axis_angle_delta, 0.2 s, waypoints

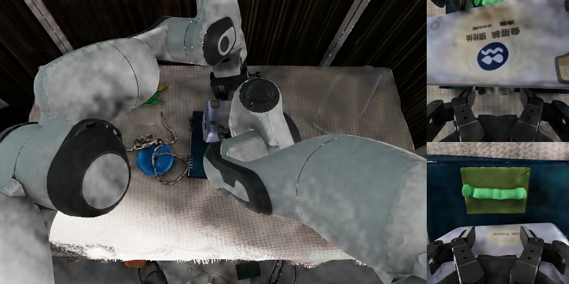R 522 -50 81, 15 0 -99, -7 100 -1, 63. L 638 -39 78, -31 -27 -91, -7 96 -26, 63. Camera 201 4 851, 37 3 -93, 9 -100 1

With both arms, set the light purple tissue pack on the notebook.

right position: 0.9 0.0 -0.5; rotation: 0.26 -0.95 -0.16 1.1; gripper: 6.3
left position: -0.8 -0.2 -0.6; rotation: -0.15 0.94 -0.30 1.2; gripper: 6.3
